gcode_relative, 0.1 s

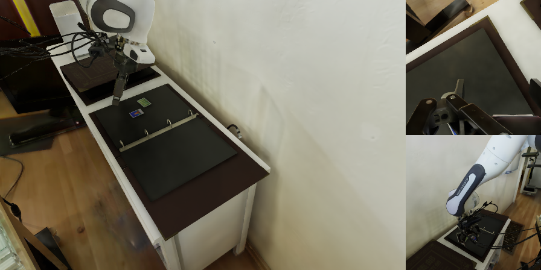R 494 144 48, -42 15 -90, 62 77 -16, 80. Camera 182 -589 570, 50 52 -69, 70 -72 -3

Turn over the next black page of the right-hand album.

G91 G1 X-0.3 Y-0.6 Z-2.6 A0.0 B0.0 C0.0 S79.8
